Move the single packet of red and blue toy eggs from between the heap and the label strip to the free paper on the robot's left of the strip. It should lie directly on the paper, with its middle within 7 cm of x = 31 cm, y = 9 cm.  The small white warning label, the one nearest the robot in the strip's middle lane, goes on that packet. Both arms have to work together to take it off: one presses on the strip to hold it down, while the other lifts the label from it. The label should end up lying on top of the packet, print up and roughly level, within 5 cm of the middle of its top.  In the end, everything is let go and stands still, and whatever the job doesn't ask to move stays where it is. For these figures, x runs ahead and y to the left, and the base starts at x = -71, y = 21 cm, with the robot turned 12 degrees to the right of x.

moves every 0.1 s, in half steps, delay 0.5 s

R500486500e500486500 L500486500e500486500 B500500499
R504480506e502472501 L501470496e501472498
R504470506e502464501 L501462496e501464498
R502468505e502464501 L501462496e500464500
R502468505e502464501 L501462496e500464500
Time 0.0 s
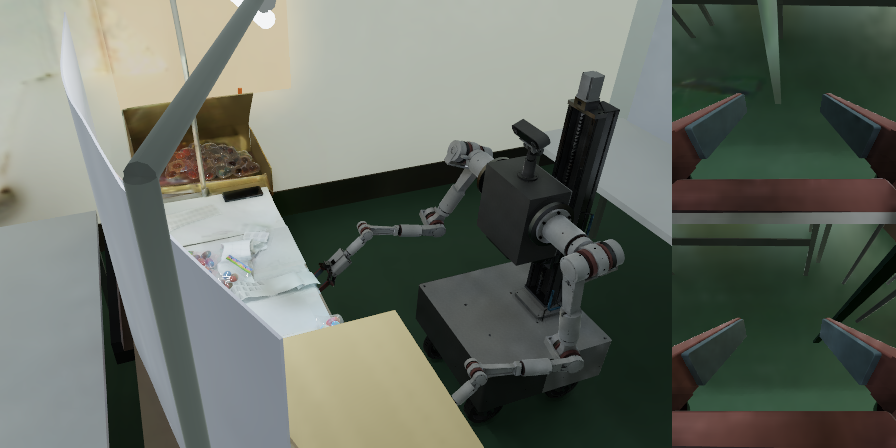C535 R474920737430567476467499594077e611878790 L559931552431568475465499594078e698880598 E500524

R503468503e502464501 L501462498e501464498
R503470503e502464501 L501462498e501464498
R503468503e503464499 L501464496e502462501
R502468505e503464499 L503464497e502462501
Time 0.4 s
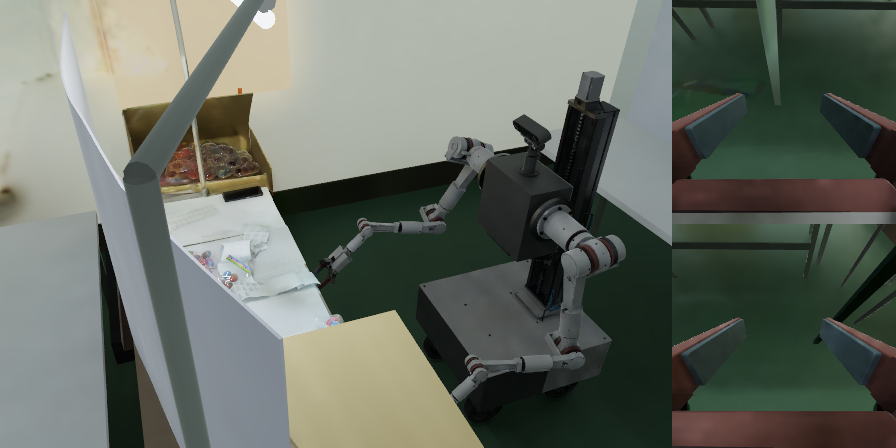C535 R474914737430567476467499594077e611873790 L559926552432568475465499594078e698876598 E500524

R503468503e500464500 L503462497e503464499
R501468504e500464500 L501462498e501464498
R501470504e500464500 L501462498e500464500
R503470503e502464501 L501462496e500464500
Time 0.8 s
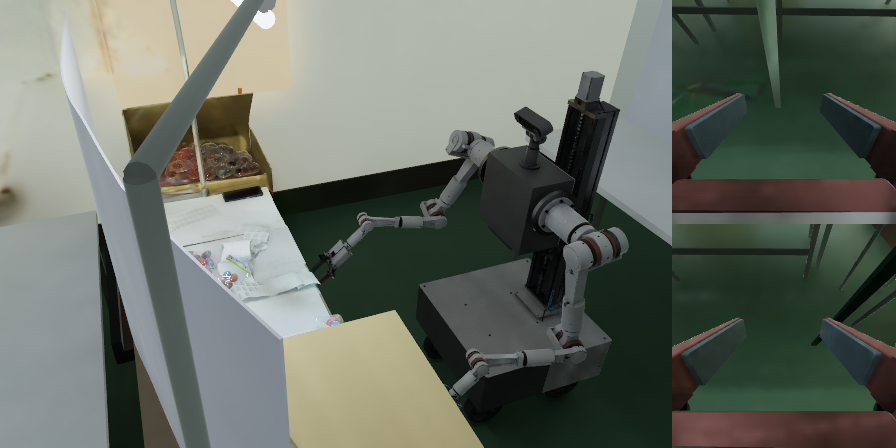C535 R474906737430567476467499594077e611865790 L559918552431568475465499594078e698868598 E500524

R503468503e502464501 L501464496e500464500
R503468503e502464501 L501464496e501464498
R502468505e502464501 L501462498e501462498
R503468503e502464501 L501462498e500462500
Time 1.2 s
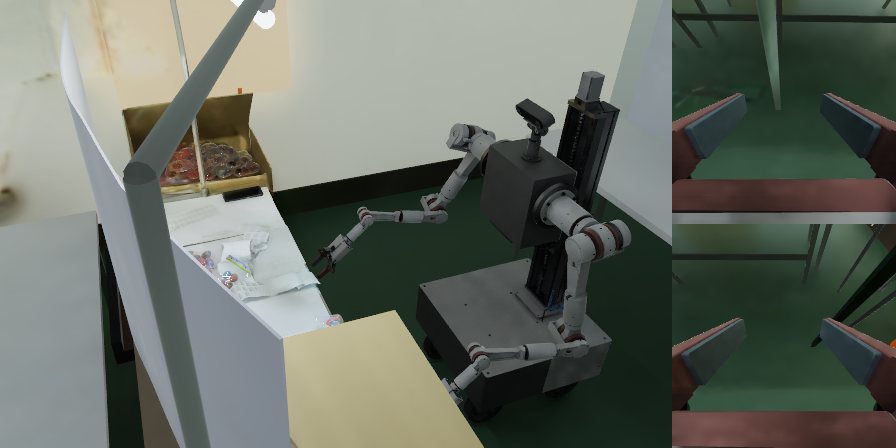C535 R474900737430567476467499594077e611859790 L558911552431568475465499594078e698862598 E500524

R501466503e502464501 L501462498e500464500
R501466503e502464501 L501464496e503464499
R501466503e502464501 L501464496e503464499
R501468503e502464501 L501462496e502464501
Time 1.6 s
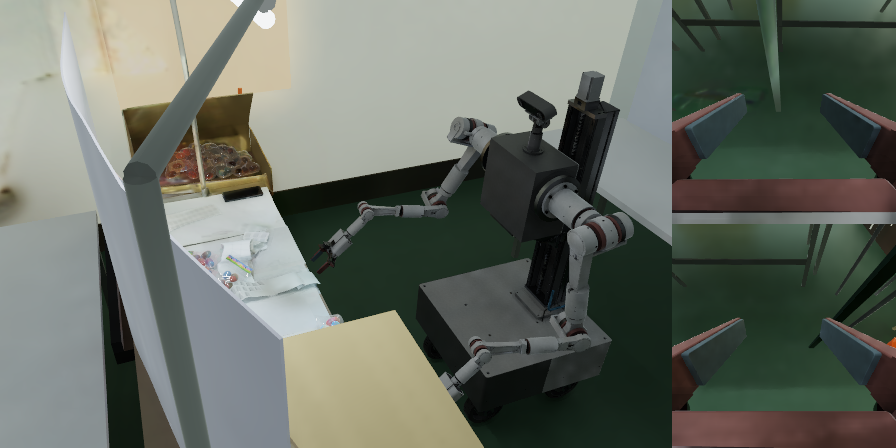C535 R474893737430567476467499594077e611852790 L558904552431568475465499594078e698855598 E500524

R501468503e502464501 L503462499e502464501
R501466503e502464501 L503462499e503464499
R501466503e502464501 L501464498e501464498
R501466503e502464501 L501464496e500464500
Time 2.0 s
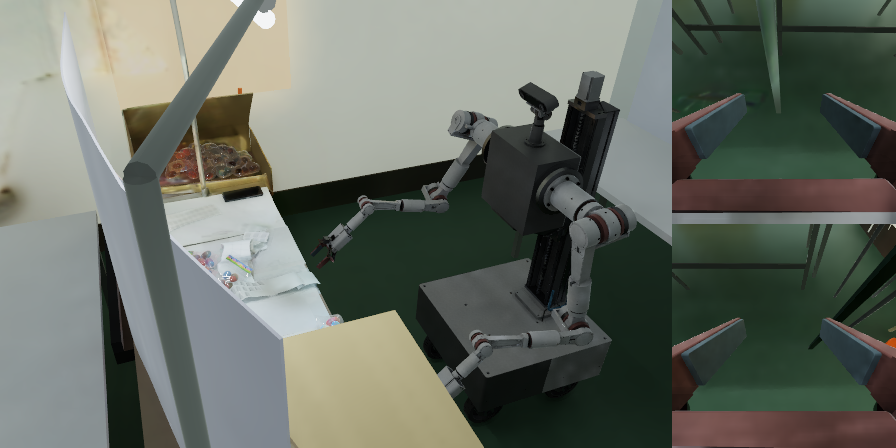C535 R474886737430567476467499594077e611845790 L558897552431568475465499594078e698848598 E500524

R504466501e503464499 L501462496e500464500
R501466503e502464501 L501462496e501462498
R501466503e500464500 L501462498e501462498
R501466503e500464500 L501462498e500464500
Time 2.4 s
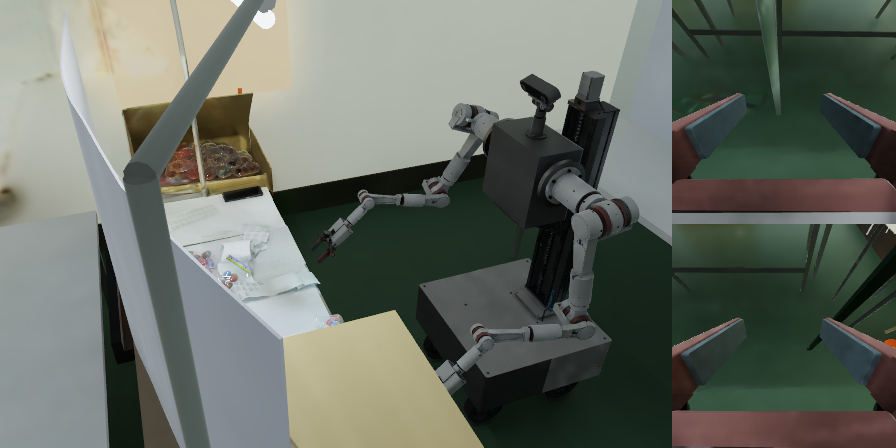C535 R474879737430567476467499594077e611838790 L558890552431568475465499594078e698841598 E500524

R502466501e500464500 L501464496e500464500
R500466500e500464500 L501464496e500464500
R499466502e500464500 L501462498e501464498
R501466503e502464501 L503462497e503464499
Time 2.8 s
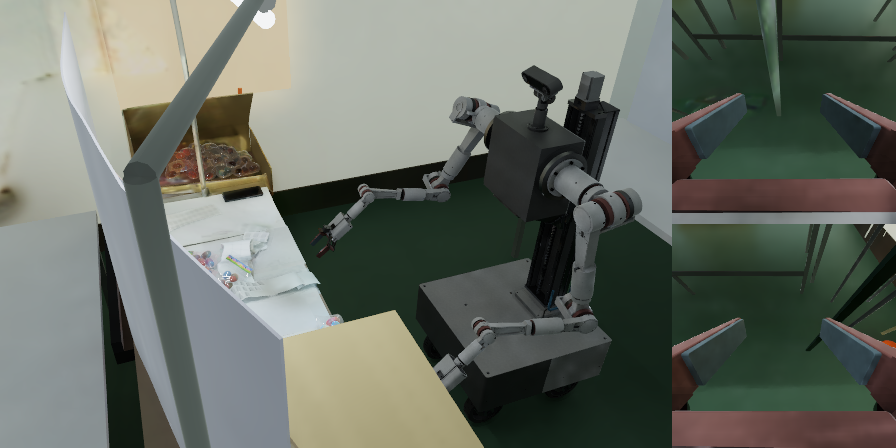C535 R474871737430567476467499594077e611830790 L558882552431568475465499594078e698833598 E500524

R501466503e502464501 L503462497e502462501
R502476501e501474498 L501472496e500472500
R502488501e500488500 L501488496e501488498
Re500494500 L501496498e501494498
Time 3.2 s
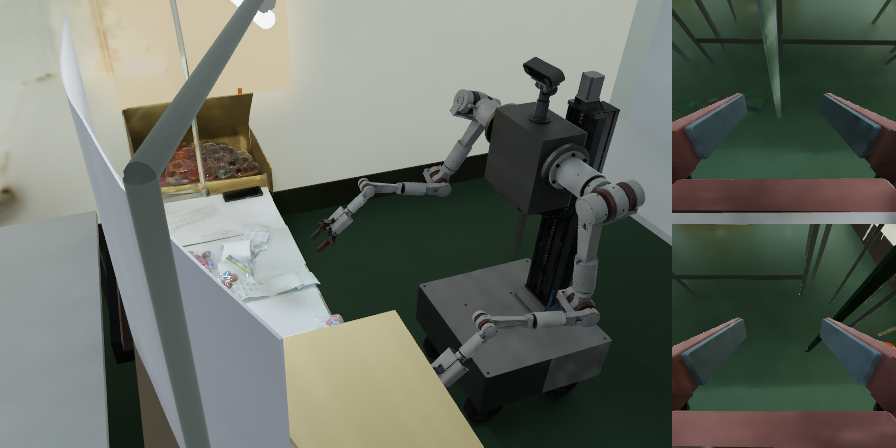C535 R474865737430567476467499594077e611825790 L558876552431568475465499594078e698827598 E500524

Re500496500 Le500494500
Re501496498 Le500494500
Re501496498 Le500494500
hold
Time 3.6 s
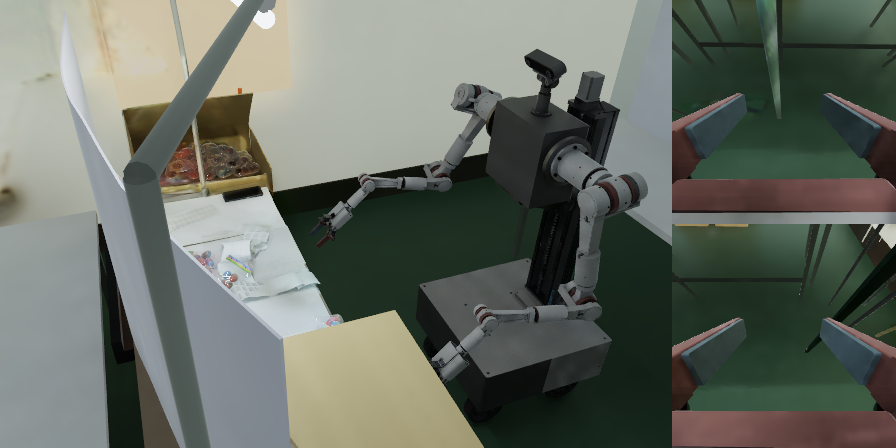C535 R475860737430568476467499594077e611820790 L558871552431568474465499593078e698822598 E500524

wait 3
R503494492501498498500 L499492502
R505488487501496498500 L500482506501502498500
R515460459504488495500 L501450520503504491500
R524438434507480492500 L501420532503504486500
R526416416507474492500 L494396540503506486500
R531412409508472490500 L495390545505508485500
R529408406508472490500 L493386544505508487500
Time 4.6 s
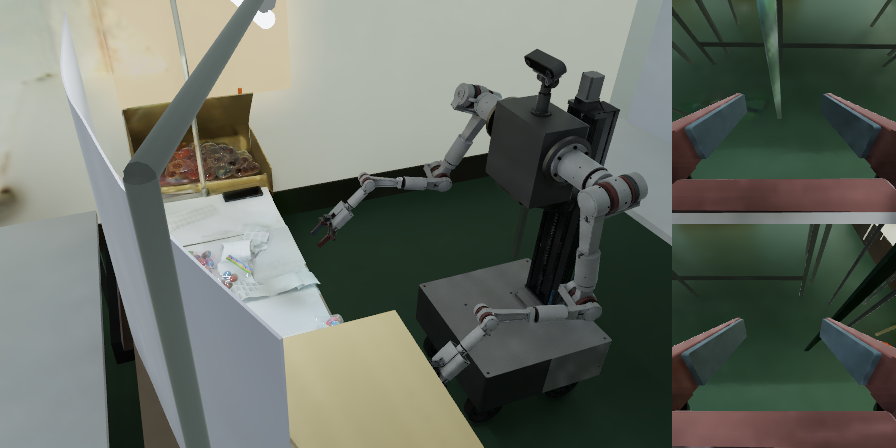C535 R476859735432570476465498594077e608819789 L560869553433570476465499594078e696822597 E500524

R529408406508472490500 L493386542503508486500
R529408406508472490500 L495386545504508484500
R529410406508472490500 L493384544504508484500
R529408406507472492500 L493384544505508485500
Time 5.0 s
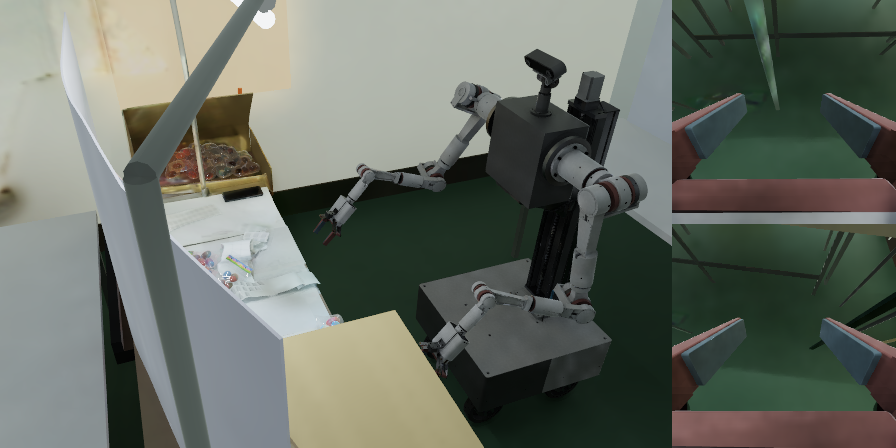C535 R482846721442576469450496586077e600817784 L560852560441578480468500595078e687821593 E500524

R532408405508472490500 L493384544505508485500
R532410405508472490500 L493384544505508487500
R530408405508472490500 L493386544505506487500e377428517
R527422420507476492500 L495402538503506486500e396430518
